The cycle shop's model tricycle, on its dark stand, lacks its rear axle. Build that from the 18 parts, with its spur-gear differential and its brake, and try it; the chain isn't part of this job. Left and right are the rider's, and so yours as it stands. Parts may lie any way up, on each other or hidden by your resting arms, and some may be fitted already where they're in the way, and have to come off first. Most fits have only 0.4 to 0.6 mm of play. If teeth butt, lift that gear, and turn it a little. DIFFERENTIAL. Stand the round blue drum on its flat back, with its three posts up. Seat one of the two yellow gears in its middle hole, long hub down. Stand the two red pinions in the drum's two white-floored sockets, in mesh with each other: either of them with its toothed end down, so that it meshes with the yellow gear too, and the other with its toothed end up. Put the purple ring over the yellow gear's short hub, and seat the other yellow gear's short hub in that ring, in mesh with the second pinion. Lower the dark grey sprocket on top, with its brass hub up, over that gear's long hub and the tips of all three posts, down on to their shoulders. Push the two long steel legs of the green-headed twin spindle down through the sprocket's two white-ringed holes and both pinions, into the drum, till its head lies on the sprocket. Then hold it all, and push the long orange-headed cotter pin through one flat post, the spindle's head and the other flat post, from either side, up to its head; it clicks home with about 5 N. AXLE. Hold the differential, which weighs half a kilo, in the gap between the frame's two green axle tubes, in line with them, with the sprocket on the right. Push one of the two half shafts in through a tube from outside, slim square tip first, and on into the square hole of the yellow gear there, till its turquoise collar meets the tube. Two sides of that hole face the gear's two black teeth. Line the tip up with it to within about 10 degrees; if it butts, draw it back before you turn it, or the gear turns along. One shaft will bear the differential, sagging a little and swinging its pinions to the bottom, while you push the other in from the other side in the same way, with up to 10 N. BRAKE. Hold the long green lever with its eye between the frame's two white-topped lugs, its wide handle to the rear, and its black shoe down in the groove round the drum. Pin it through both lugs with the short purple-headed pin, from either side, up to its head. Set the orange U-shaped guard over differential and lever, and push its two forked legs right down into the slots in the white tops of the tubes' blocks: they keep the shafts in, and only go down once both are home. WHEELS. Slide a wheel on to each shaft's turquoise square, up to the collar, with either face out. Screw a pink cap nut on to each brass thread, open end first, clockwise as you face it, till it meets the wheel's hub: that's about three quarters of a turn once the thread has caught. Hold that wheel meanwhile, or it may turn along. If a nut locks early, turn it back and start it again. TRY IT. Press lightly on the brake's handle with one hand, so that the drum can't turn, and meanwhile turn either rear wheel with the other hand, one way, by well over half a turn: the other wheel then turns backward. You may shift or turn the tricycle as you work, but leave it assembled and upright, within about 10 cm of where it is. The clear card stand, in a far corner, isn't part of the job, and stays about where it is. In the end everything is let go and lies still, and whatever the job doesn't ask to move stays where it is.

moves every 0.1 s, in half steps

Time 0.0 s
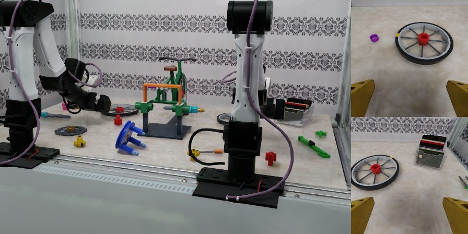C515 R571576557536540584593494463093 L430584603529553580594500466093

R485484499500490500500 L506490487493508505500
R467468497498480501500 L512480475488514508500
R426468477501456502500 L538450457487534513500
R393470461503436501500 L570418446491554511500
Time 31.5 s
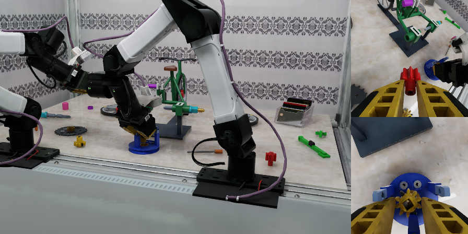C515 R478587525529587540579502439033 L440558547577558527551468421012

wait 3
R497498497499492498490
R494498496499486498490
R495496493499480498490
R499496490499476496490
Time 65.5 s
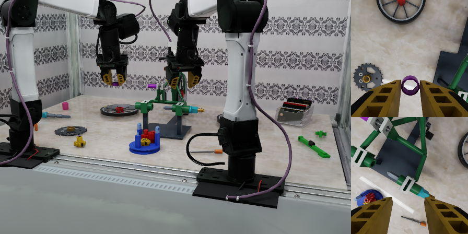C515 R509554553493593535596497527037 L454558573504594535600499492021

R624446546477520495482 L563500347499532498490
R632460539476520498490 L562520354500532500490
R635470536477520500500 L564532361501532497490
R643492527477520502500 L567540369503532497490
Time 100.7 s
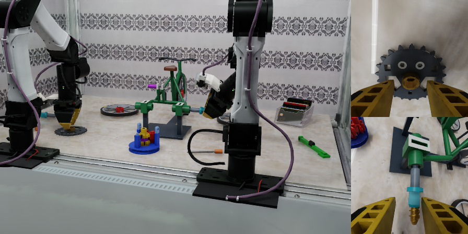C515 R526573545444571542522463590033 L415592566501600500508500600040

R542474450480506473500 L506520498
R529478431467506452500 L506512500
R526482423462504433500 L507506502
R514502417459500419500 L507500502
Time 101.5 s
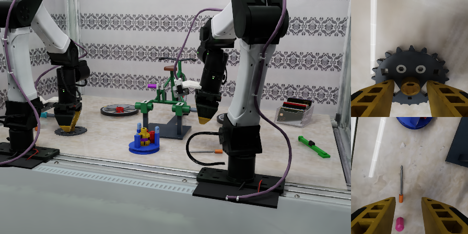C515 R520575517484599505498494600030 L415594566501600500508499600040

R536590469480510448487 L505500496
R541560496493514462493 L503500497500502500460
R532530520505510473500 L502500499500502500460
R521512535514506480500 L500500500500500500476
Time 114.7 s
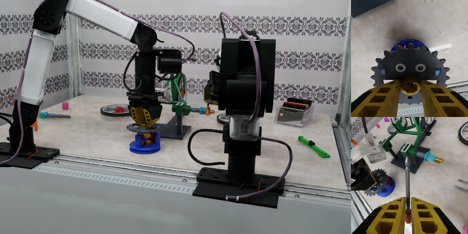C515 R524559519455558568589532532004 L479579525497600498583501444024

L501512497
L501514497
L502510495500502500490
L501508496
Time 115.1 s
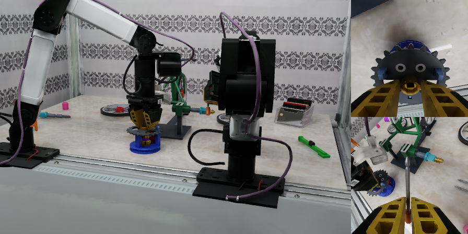C515 R524559519455558568589532532004 L479581525498600499583501444024

L500510494
L500510494
L500508494
L500504494
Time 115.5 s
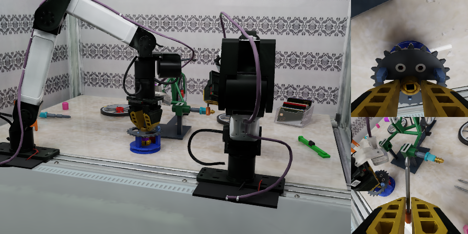C515 R524559519455558568589532532004 L479581525498600499583501444024

L500504494
L500504494
L500504494
L498504494
L499504496
L499504496
L499504498
L499502498
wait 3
L499502498500522500490
L500500500502542499490
L499500498503564501490
L497500497503576501490
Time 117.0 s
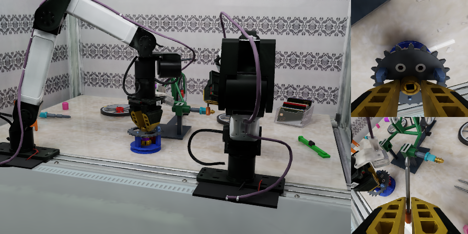C515 R524559519455558568589532532004 L480582526499600499572500430024

L497500497503586501490
L497500497503590501490
L494500496503594503490
L496500495503596503490
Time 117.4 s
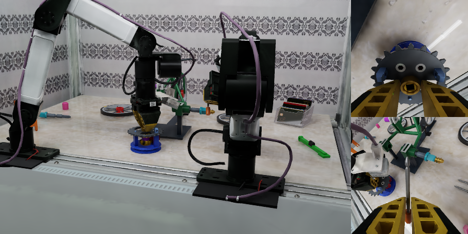C515 R524559519455558568589532532004 L480582526499600500539501408024

L494500494503596503490
L494500494503596503490
L491500493503596503490
L491500493503596503490
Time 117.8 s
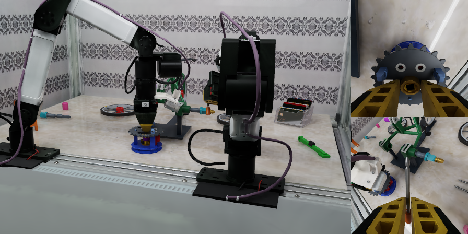C515 R524559519455558568589532532004 L480582526500600501496501400024

L489500493503598503490
L487502492504598505490
L485502493504596505490
L483502493504592505490
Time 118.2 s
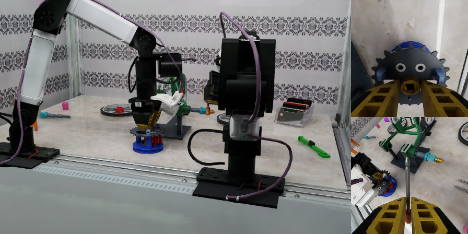C515 R524559519455558568589532532004 L482581526503600502455503411024

L481502494504582505490
L477502495505570507490
L475502494503550508490
L473502495503532509490
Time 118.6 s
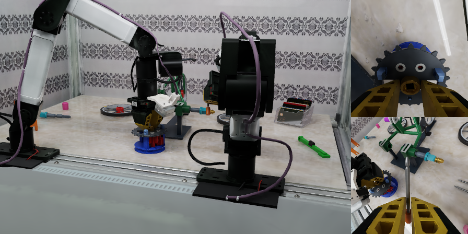C515 R524559519455558568589532532004 L483581525505600502431505428024

L471502495503518509490
L469504496501512510490
L469504496501508510490
L469504496501506510490
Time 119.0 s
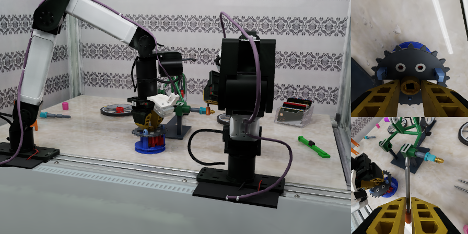C515 R524559519455558568589532532004 L483581525505600502428505431024

L469504496501506510490
L469504496501506510490
L482502498502504506490
R502500499 L496502499501500502490
L496500499501500502514
L494502500501500502514
L491502499501500504513
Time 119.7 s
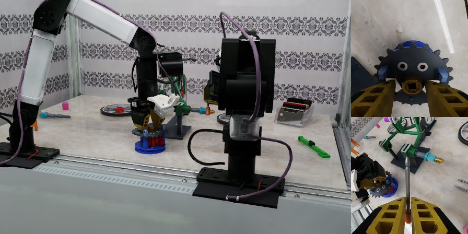C515 R524559519455558568589532532004 L483582526505600503428506431037

L490500495
L490500495
L490500495
L485500493498502505500
L482500491496502508500
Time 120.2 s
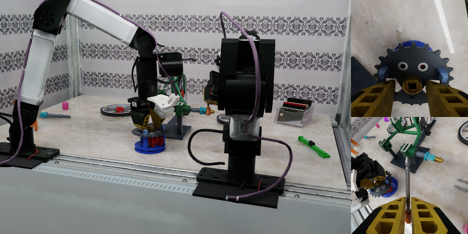C515 R524559519455558568589532532004 L483582526505600504428506431037

L485478493496500506500
L489458493495498504500
L498432494493486492500
L508406499491474480500
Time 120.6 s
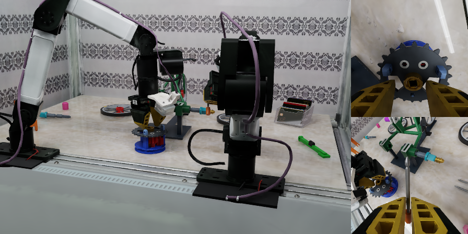C515 R524559519454558568589532533004 L484580526506600504429507430037

L508398499487452462500
L506386498482434447500
L502384499477420434500
L506396500473412429500
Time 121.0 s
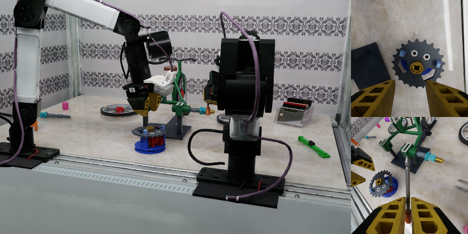C515 R523559518454558568589532533004 L482568527524597506453517413037

R501496504499504504496 L515404499472410425500
R502494506500506506496 L521404499471408421500
R483478523493510523496 L525400504471408417489
R461460539488512540496 L524394509474406414489
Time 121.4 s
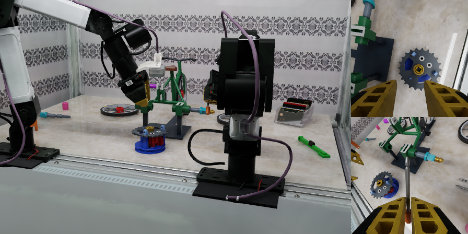C515 R523558519453557567588537530004 L481561528548586513499516401030

R427434565477512563496 L524390509476406411493
R407416585471514580496 L523386511477404410500
R396404597466518590496 L519386517477404409500
R390400599465520595496 L513386519476404407500
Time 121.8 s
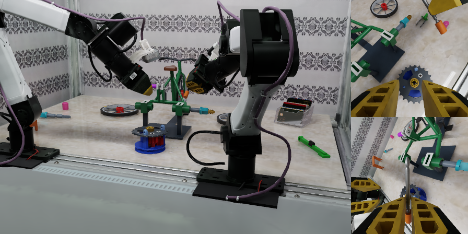C515 R508550530437550559570569516004 L483553527564569533542504409027

R402408585469518583496 L507390521475408409500
R416418569476516570496 L505392520476412413500
R447436548487512549496 L501400516479426422500
R469454528496508531496 L503412514483438432500
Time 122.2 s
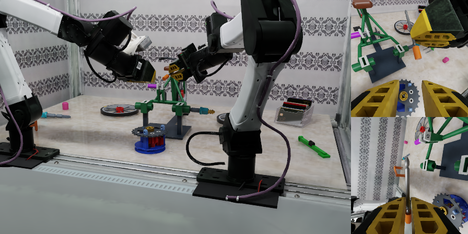C515 R497542539428539557547588500004 L484545527567551554569483430027

R484470516502506518496 L503428514486456448500
R489476510504504511496 L504436511488472460500
R488482508505502507496 L503436508491482467500
R489486506506500504496 L505438502492490471500
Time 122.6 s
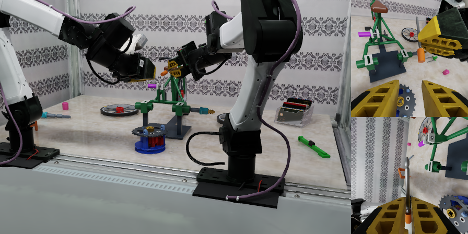C515 R496540540427536558542591498004 L483544529564546562576475440027

R492488507505500502496 L506442500493492475500
R498494507 L506444498494494477500
R499498504 L506450498495496479500
L502466499497498486500
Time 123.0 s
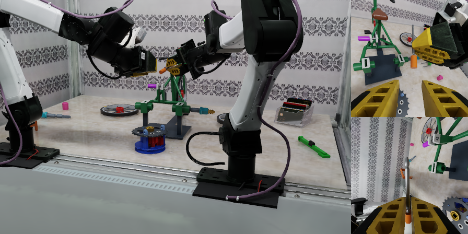C515 R495538540426533558541591500004 L485539528566542563575468442027

L498480501497500492500
R503502503 L497488499
R503502503 L497494499
hold
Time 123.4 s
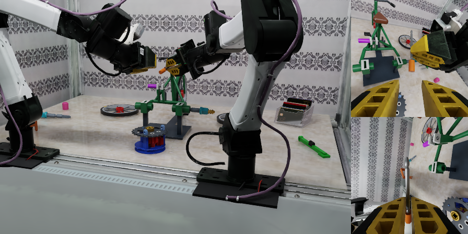C515 R495539540426533558541591500004 L484537529567540563574465443027

hold
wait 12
L515504512
L528506520500504500500
L536506526
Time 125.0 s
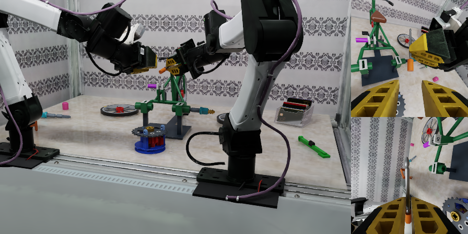C515 R495538541426533558541591501004 L485537529568541561574464442027

L533506522
L532510519
L529510517503502501500
L527510522
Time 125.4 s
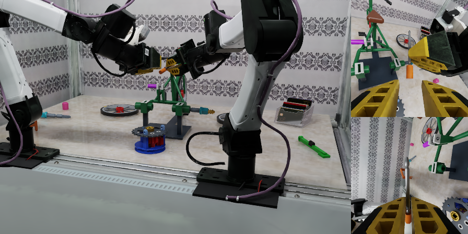C515 R495538540426534558542591500004 L488538531568542560573465442027

L527512522
L524512521503498501500
L524512521
L524512519
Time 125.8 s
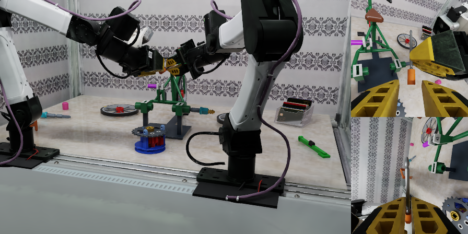C515 R495539540426534558542591500004 L490540534567542561574466442027

L521506518
L517504513
L515502512
L514502510
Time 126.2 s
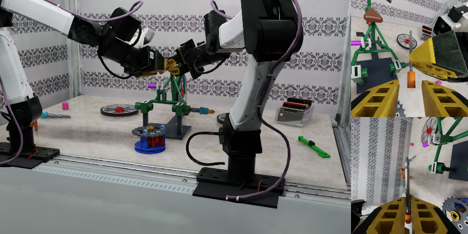C515 R495539540426534558542591500004 L491540534567542561574465442027

L512504511
L512504511
L510502509
L508500506
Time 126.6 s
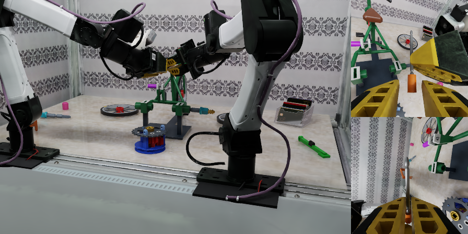C515 R495539540426534558542591500004 L492541535567542561574466442027

L505496502
L503496501
hold
hold
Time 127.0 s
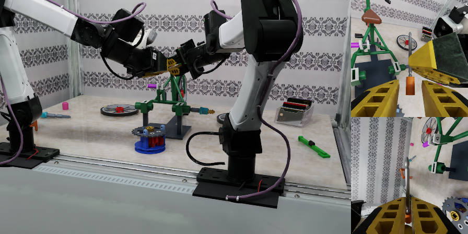C515 R495539540426534558542591500004 L493541535567541561574466442027

hold
L500502500498500501473
L500502500498500501473
L498502501500500500490
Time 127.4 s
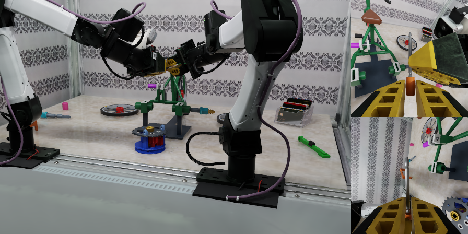C515 R495538541426534558542591500004 L493540536567542561574466442010

L500502500500500500490
L499502498500500500490
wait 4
R500500500500500500520
R500500500500500500520 L501502496
R499506496498498501515
R497510491496496499500
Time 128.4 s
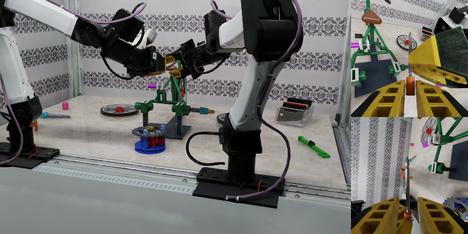C515 R495539541426534558542591500023 L493540536567542561574466442010

R516504478494498500500
R534498465493500498500
R561500458484508501500
R575504453476514504500
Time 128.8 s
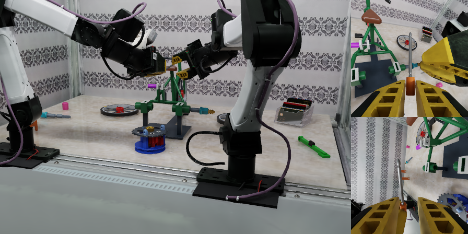C515 R503539538430537561542590494023 L493541536567542561574466442010

R584532462454526507500 L496502501
R586560468436534510500 L494502502501498502490
R593582474422542512500 L479518488501498508490
R596594477414548515500 L466532474501500515490
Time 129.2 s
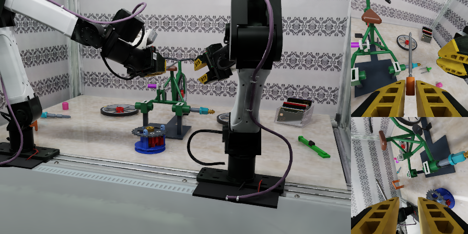C515 R519544537443552564536586462023 L493541535567542561574466442010

R600602478408554517500 L442558450502502525490
R602602475408558517500 L420580435505504534490
R603598473408560515500 L400596425507504540490
R602596471408560515500 L389596424508504542490
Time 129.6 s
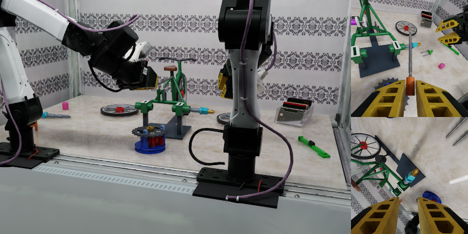C515 R537558538457574552514562423023 L485551521566550556573475436010

R602594471408562515500 L385596425509502544490
R601594467408564515500 L383596431511502545490
R596590471414560515500 L384600434516502545490
R590586473420558513500 L387604437518502547490
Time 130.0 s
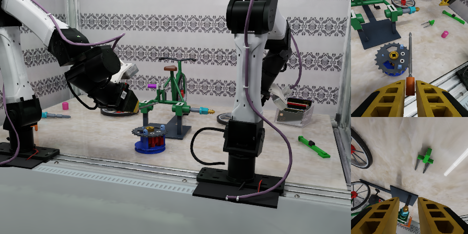C515 R555571541466588532486529405023 L473564502562561550570488429010

R555582470434544512500 L401590454518500540490
R523580462447532512500 L416570466517500530490
R496554457463520511500 L438556492514496523490
R489530462474514509500 L451552506513496519490
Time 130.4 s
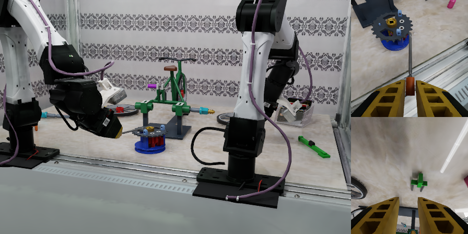C515 R562580541467592520473511404023 L464576493556565551568499427010

R488518464480510509500 L463536521513494514490
R486516465482508508500 L466524524513496514490
R486516467482508508500 L468516524513498513490
R486516467482508508500 L471514525513500513490
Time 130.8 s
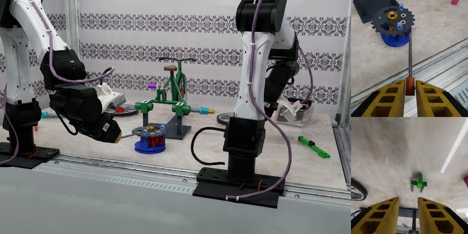C515 R562581541468592520471510405023 L463578493555566552570499428010

R486514467482506510500 L471512525513500513490
R485514469484504510500 L471512525513500514490
R489512474487502506500 L474510522513500513490
R492506484493502505500 L479506518510500511490
